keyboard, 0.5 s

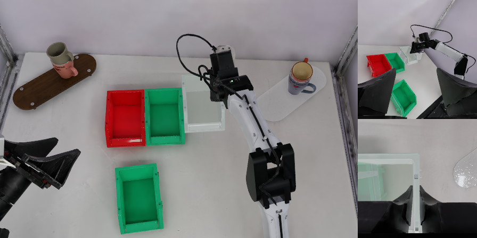R 124 1066 724, -2 76 65, 100 -1 5, 10. L -249 783 395, 55 -14 82, 70 -47 -54, 83. Camera 1196, 0 86 51, 100 0 0

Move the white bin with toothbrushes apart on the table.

R> d2 x10
